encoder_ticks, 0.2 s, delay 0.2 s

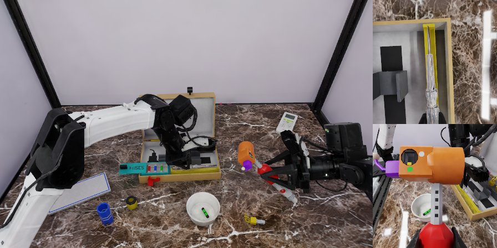R joints 15 68 31 -2 -64 -30, 231 -194 169, 14 95 -27, 98 -18 -12, 30. L joints -44 137 120 -58 12 42, 354 5 50, 2 -34 -94, -100 -4 -1, 13. Camera -169 -1 663, 76 0 -65, 0 -100 -1
2219,2823,2398,2027,1317,1712,30,1545,3608,3416,1392,2189,2524,13

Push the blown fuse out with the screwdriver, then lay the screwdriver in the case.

2219,2823,2396,2027,1318,1712,17,1546,3607,3389,1414,2186,2527,0
